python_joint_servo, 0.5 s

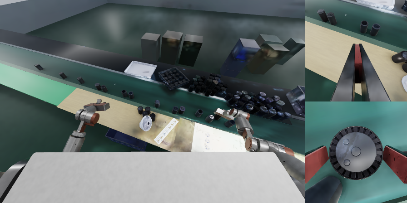R joints 127 -64 -78 -23 12 38 5, 568 -716 59, 39 -27 -88, -57 -82 0, 83. L joints -84 -88 105 -114 12 62 -18, 556 421 294, 74 1 -68, 3 -100 2, 0. Torso joints 272. Base. Camera 62 2 1005, 59 0 -81, 0 -100 0
right.servo_j([2.210, -1.112, -1.368, -0.406, 0.209, 0.665, 0.084])
right.gripper.move(0.083)
left.servo_j([-1.467, -1.542, 1.826, -1.993, 0.218, 1.086, -0.317])
left.gripper.move(0.000)
torso.move(0.272)
base.move(0.000, 0.000, 0.000)

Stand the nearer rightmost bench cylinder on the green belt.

right.servo_j([2.117, -1.099, -1.353, -0.804, 0.204, 0.983, 0.154])
right.gripper.move(0.084)
